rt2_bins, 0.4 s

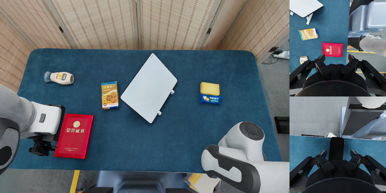R 247 -371 33, -25 -2 -97, -6 100 0, 85. L 319 253 304, -4 0 -100, -100 1 4, 85. Camera 234 -48 863, 37 2 -93, 1 -100 -1

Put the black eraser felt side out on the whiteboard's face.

0 127 128 124 128 128 128 0 128 128 128 128 128 128 0
